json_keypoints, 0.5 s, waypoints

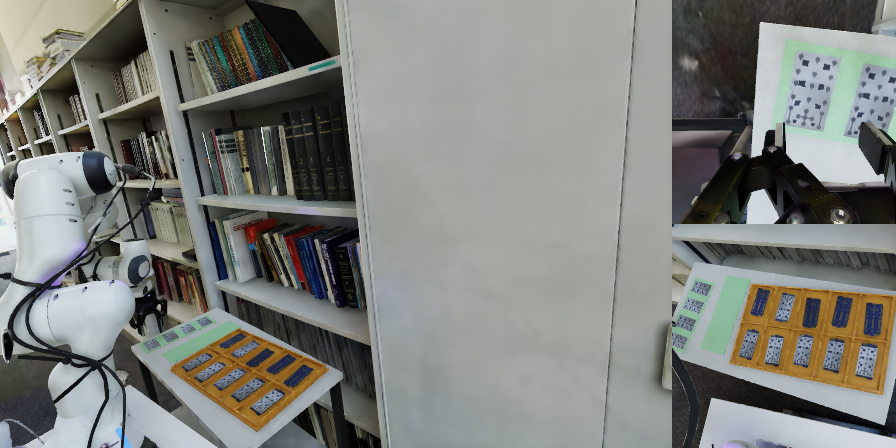R 349 402 39, -2 10 -99, 99 -10 -3, 60. Camera -245 -837 643, 81 53 -25, 52 -84 -12
{"arm": {"points": [352.1, 390.0, 158.0, 309.7, 405.9, 39.9, 389.1, 397.6, 37.3]}}

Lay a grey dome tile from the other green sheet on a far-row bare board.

{"arm": {"points": [354.3, 414.1, 134.0, 318.1, 434.8, 14.7, 394.4, 413.5, 14.2]}}
